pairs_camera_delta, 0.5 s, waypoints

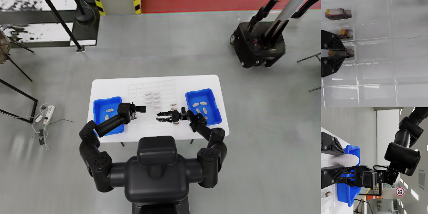R -21 79 1221, -100 6 -3, -6 -93 37, 22. L -232 85 1362, 0 37 93, 2 93 -37, 12. Camera 1328, 0 -37 -93

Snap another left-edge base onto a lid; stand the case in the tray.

R: position x=+1 y=+0 z=+0 grip=-22 | L: position x=+10 y=-18 z=-47 rotation rx=-0.1 ry=+0.0 rz=+0.0 grip=-12
